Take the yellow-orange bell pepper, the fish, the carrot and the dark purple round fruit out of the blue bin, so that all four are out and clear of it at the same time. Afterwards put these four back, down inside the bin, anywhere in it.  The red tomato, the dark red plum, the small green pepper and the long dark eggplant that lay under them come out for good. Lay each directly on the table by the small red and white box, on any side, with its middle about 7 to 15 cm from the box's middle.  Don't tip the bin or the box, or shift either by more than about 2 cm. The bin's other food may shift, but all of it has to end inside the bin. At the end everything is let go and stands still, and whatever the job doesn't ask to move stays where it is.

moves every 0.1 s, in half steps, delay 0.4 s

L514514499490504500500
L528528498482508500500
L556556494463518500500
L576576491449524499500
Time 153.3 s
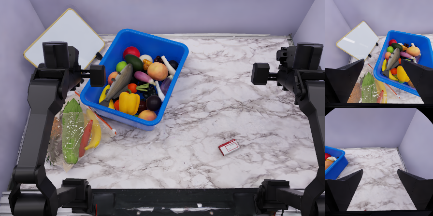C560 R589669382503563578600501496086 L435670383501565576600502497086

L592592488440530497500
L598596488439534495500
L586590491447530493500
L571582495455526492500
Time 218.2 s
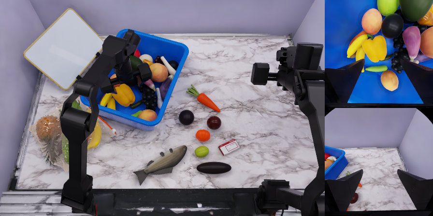C560 R589669382503563578600501496086 L472711390505599510598494517086

L590472464535592511493
L590480464540588514493
L590496464539586520500
L592506463539586526500
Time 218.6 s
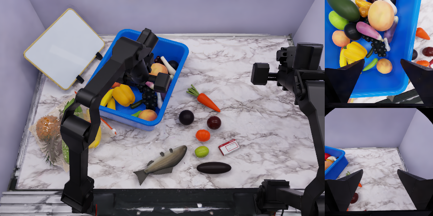C560 R589669382503563578600501496086 L490700383516597518588494452086

L590534462518584533500
L588556464499582541500
L566576475477562536500
L545586482464544533500
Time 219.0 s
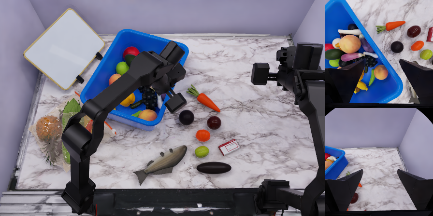C560 R589669382503563578600501496086 L509699375521593531542520412079

L523570493473520518500
L510550498489508507500
L505522503
L502506502
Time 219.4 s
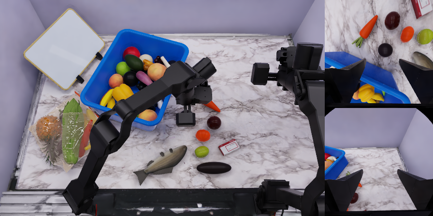C560 R589669382503563578600501496086 L523713370508599513494513401079

hold
hold
hold
hold
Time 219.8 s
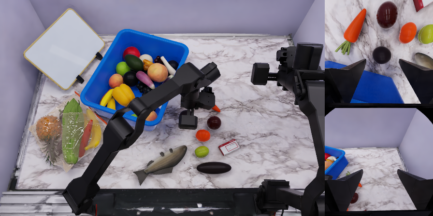C560 R589669382503563578600501496086 L523720369505600507490507401079

L501524504498502502500
L500548508499502504500
L501558506
L499554506
L501544506
L503538503
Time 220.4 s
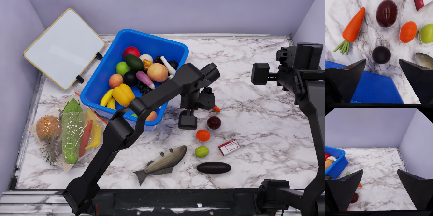C560 R589669382503563578600501496086 L524724369504600506489506401079

L502522502500502500460
L500508500500502500460
L500500500500502500460
L500500500500500500460
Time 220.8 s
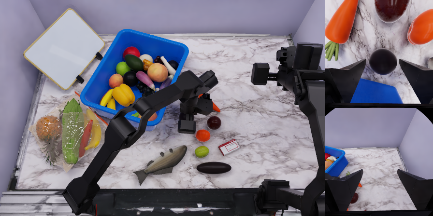C560 R589669382503563578600501496086 L524733370503600506489506401079

L500498502500500500460
L500500500500500500460
hold
hold
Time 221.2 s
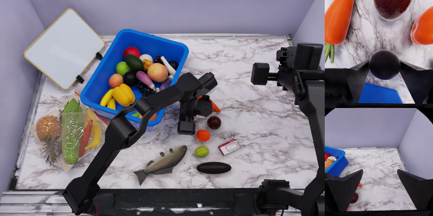C560 R589669382503563578600501496086 L524734370503600506488506401056

hold
hold
L500482500
L500466498
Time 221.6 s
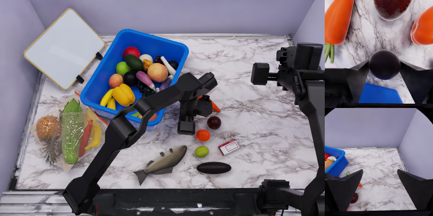C560 R589669382503563578600501496086 L523734370503600506488506401056

L497430497504496499490
L497404495510492500490
L487378495519478494490
L478366495525464490490
L453384502513444483490
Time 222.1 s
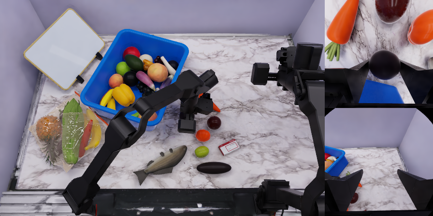C560 R589669382503563578600501496086 L523728370503600506488507401056

L433402511501432475490
L408442518484420473490
L397470525472412474490
L389510527465408481490
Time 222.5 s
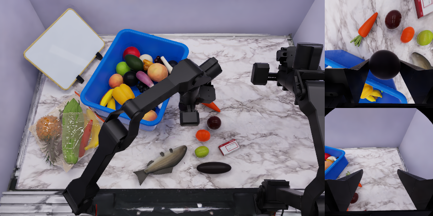C560 R589669382503563578600501496086 L519702370505598521512521403056

L387534527464406487490
L393566524467410497490
L399584525468412503490
L415598521471422507490
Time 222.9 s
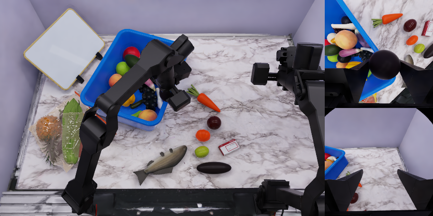C560 R589669382503563578600501496086 L499695375512599512568501427056

L428602518475432508490
L457586510485458505490
L480570502493478504490
L496548501498492500490
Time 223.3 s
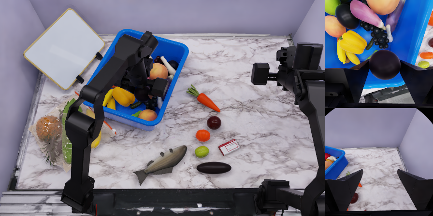C560 R589669382503563578600501496086 L478710380507600496598493481056

L500538500
L502518500
L500506500
hold
